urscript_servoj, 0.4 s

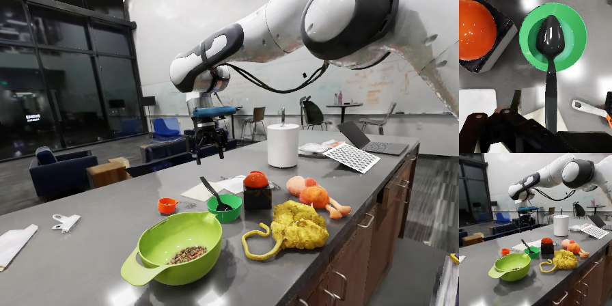R joints -4 37 7 -68 -2 93 9, 676 16 172, -22 3 -97, 13 99 0, 88. Camera 106 410 382, 74 -62 -26, -66 -75 -6
servoj([-0.0733, 0.6396, 0.1242, -1.1924, -0.0291, 1.6239, 0.1625])
rq_move(0)

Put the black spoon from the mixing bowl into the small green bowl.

servoj([-0.0753, 0.6616, 0.1243, -1.1577, -0.0165, 1.5980, 0.1638])
